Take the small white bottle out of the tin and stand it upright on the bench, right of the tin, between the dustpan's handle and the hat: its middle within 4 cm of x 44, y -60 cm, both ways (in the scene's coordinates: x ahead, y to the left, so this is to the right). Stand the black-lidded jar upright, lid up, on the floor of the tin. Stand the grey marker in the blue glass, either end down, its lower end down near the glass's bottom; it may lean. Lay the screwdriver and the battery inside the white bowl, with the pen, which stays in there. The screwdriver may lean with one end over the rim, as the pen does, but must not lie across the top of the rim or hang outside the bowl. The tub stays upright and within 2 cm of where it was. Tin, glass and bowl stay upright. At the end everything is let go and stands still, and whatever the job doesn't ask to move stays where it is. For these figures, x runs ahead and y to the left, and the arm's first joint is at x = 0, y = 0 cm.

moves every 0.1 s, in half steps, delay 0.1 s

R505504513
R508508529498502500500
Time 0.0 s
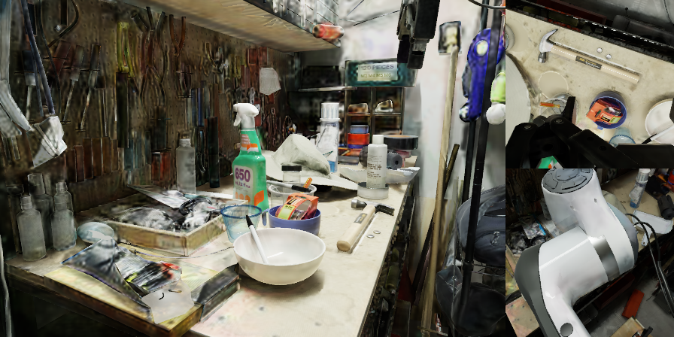C511 R564490402499598522479521404088e656425309

R516514556496504501492
R521518581496506501492
R520518590496506501495
R522518600496506499500
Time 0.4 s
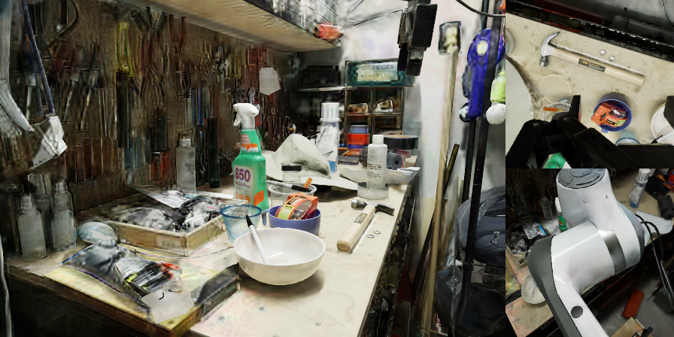C511 R567492407498598519477518404079e654424311

R523518603495506497500
R522518606495506497500
R522520608496506499500
R522520608496508499500
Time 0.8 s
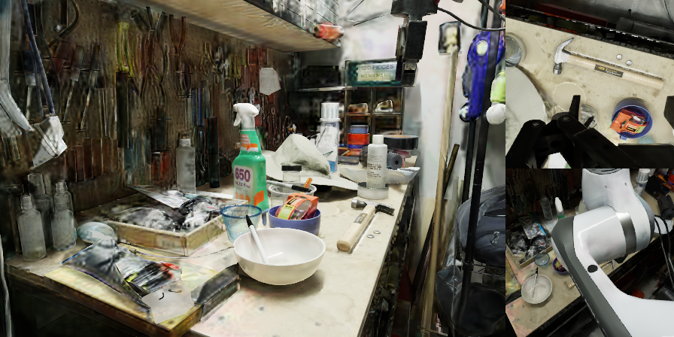C511 R571495420499599516473516405079e648421317

R519520604494508499500
R519520604494508501500
R518520607494506501500
R518520607494506501500
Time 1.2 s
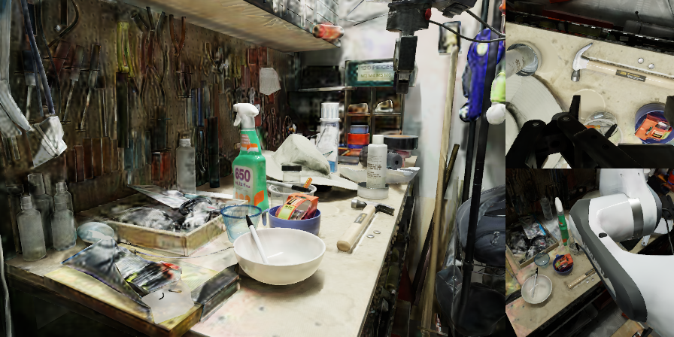C511 R575499433501599514469513406079e640418325

R518520607492506502500
R518520609492508502500
R518520609494508501500
R519520611494508499500
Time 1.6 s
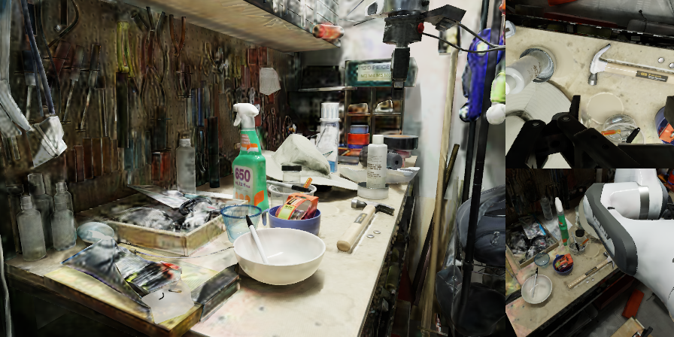C511 R578503446500600510465509407079e631418333

R519522611496506499500
R519520611496506499500
R521522610494506499500
R521522610494506499500
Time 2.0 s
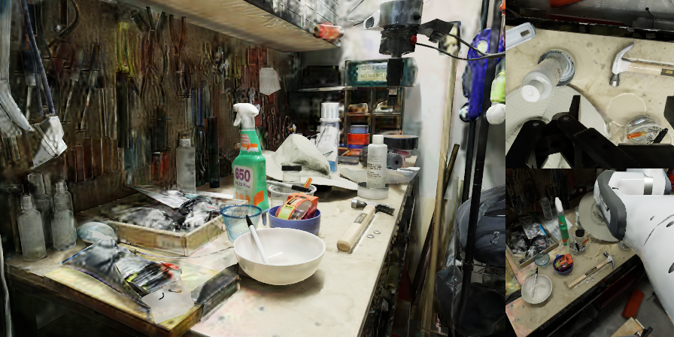C511 R582506460500600507461507408079e619419343

R522520608492506500500
R516514578493504497500
R513512571493502497500
R509508563494502499500
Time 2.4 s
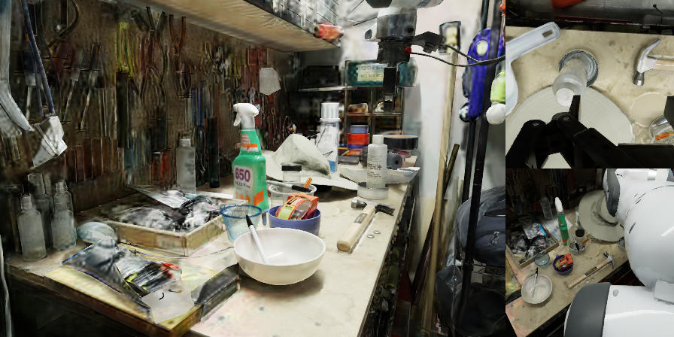C511 R585510473500600505458504410079e609424353

R508506560494502501500
R511504555
R510504547496502501500
R506502538
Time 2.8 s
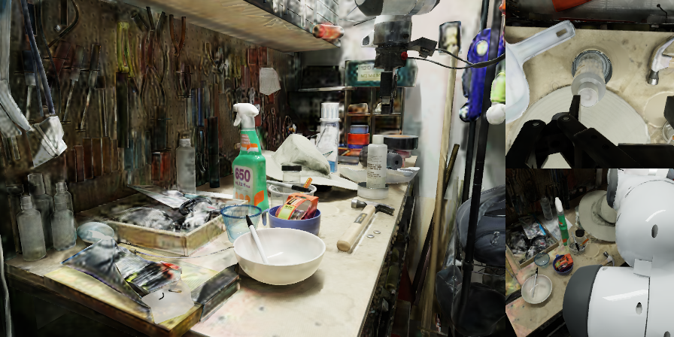C511 R587512480501600503456503410079e604428360

R503500532
R499500527496500501500
R501500524
R501500524495500503500
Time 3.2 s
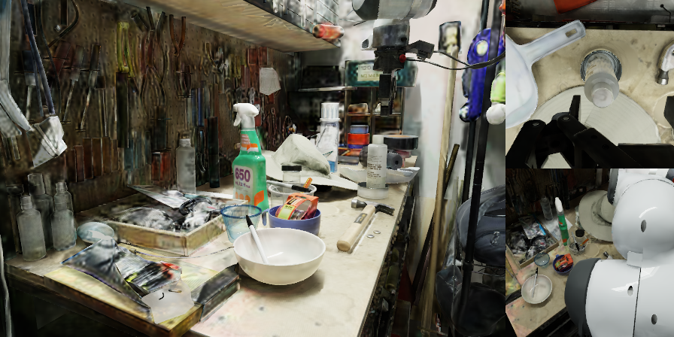C511 R588513484501600502455503411079e602431364

R501500524
R500498520
R497498515
R493496507
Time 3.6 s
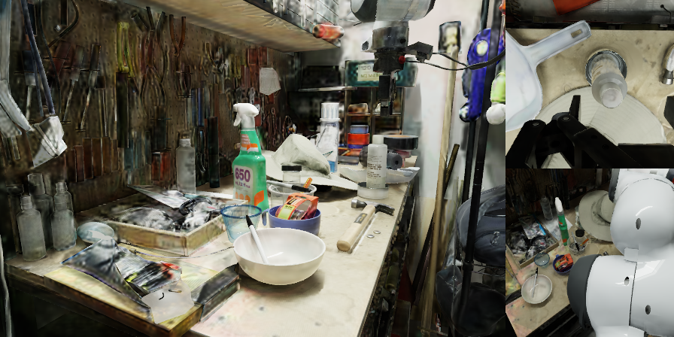C511 R589513487502600501454502411079e601434367

R493496504
R492496502
R495496503
hold
